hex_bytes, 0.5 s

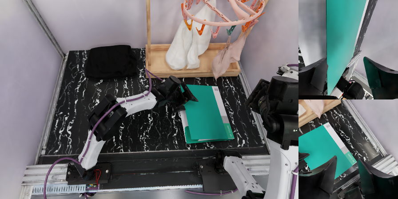R 387 561 296, 42 57 70, 86 1 -52, 45. L 198 799 408, 74 62 27, 58 -78 22, 74. Camera 899, -1 88 48, 100 1 0

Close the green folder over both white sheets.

80080080080080080080582A6B38518187FA7FB334
